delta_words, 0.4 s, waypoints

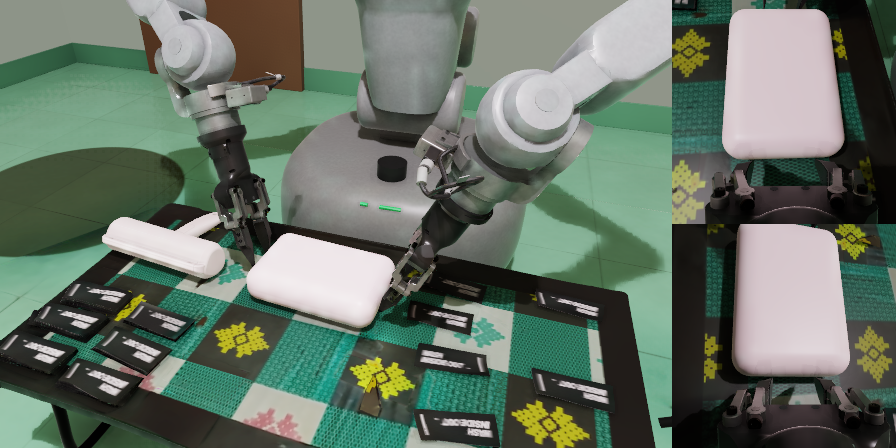R -115 452 612, 26 89 -38, -37 -26 -89, 43. L 75 456 530, -39 91 16, 39 0 92, 64. Camera 490, 0 55 84, 100 0 0

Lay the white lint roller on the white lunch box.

R left 36 up 58 away 11 tipaway 3 cw 1 tipright 5 open 41 L right 40 up 40 near 14 tipaway 0 open 1
